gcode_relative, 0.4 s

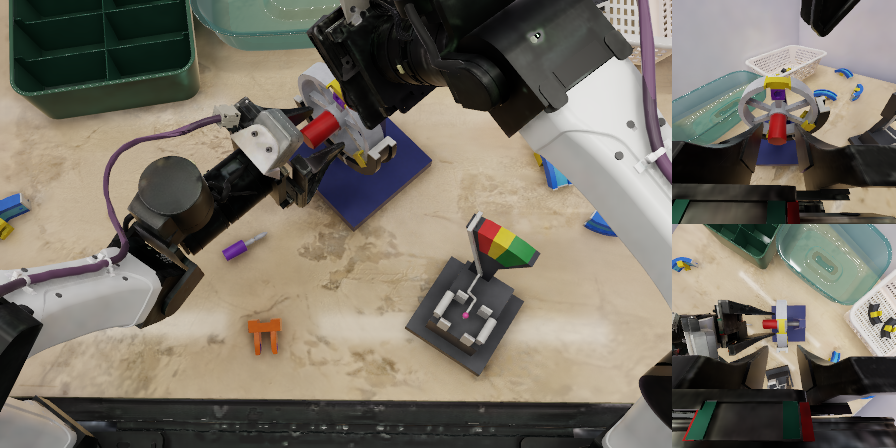R 343 -22 280, 49 45 -75, 68 -73 1, 48. L 350 28 162, 68 -73 0, -73 -68 -9, 50. Camera -2 -2 848, 33 1 -94, 1 -100 -1

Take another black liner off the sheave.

T1 G91 G1 X0.0 Y0.0 Z0.0 A0.0 B0.0 C0.0 S48.0
T2 G91 G1 X0.2 Y0.2 Z-0.6 A0.0 B0.0 C0.0 S50.2
